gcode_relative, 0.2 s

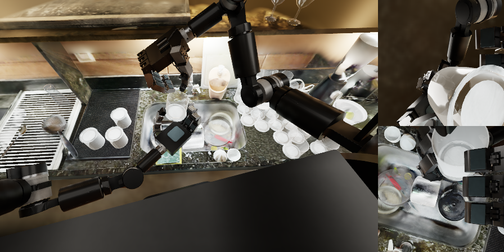R 465 -77 350, -12 -42 -90, -53 -74 42, 33, tips -112 -66 130, -102 -104 130, -78 -122 129, -56 -141 123. L 439 -58 269, 0 -3 100, -7 -100 -3, 56, tips -108 52 140, -133 141 131, -96 147 133, -66 157 127. Base. Head -14 57. Camera 40 -17 767, 53 -13 -84, -24 -97 0

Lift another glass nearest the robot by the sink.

T1 G91 G1 X-5.0 Y-10.3 Z1.9 A0.0 B0.0 C0.4 S32.5
T2 G91 G1 X6.2 Y4.4 Z-1.9 A2.4 B-3.2 C1.0 S54.3
